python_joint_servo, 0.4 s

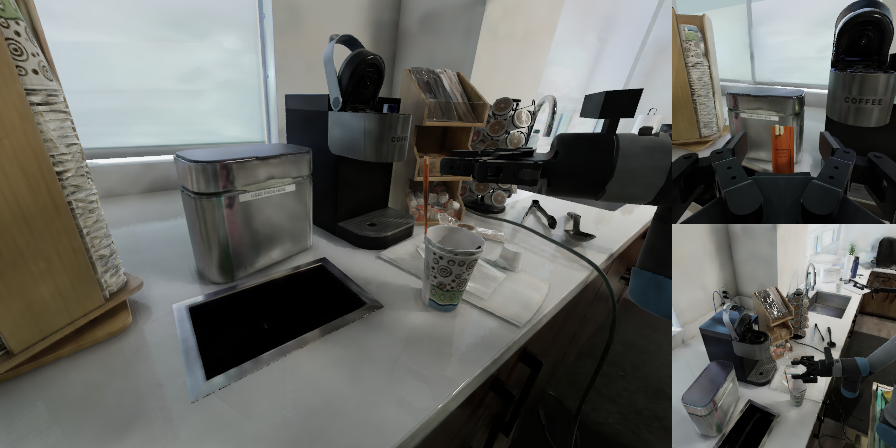R joints -203 -81 148 -240 -44 -5, 492 132 238, 91 40 -9, 40 -92 0, 70. Camera 279 493 305, 74 -54 -40, -58 -81 3
arm.servo_j([-3.537, -1.406, 2.580, -4.185, -0.766, -0.094])
arm.gripper.move(0.070)

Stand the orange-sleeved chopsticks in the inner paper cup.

arm.servo_j([-3.595, -1.541, 2.609, -4.072, -0.709, -0.107])
